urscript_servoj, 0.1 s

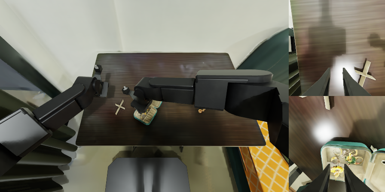R joints -51 8 95 -71 -69 -8 67, 473 36 56, -14 8 -99, 84 -52 -16, 24. L joints 25 -34 -50 89 46 34 -59, 558 230 88, 37 -3 -93, -8 -100 0, 21. Torso joints 21. Base. Camera 221 24 637, 50 0 -87, 0 -100 0
servoj([-0.8959, 0.1474, 1.6662, -1.2353, -1.1962, -0.1447, 1.1720]) # right
rq_move(193) # right
servoj([0.4364, -0.5906, -0.8777, 1.5479, 0.8003, 0.5997, -1.0277]) # left
rq_move(201) # left
set_torso([0.021])
set_base([0.000, 0.000, 0.0000])

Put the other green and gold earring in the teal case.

servoj([-0.8959, 0.1392, 1.6735, -1.2287, -1.1962, -0.1447, 1.1715]) # right
rq_move(205) # right
rq_move(199) # left
set_base([0.000, 0.000, -0.0001])
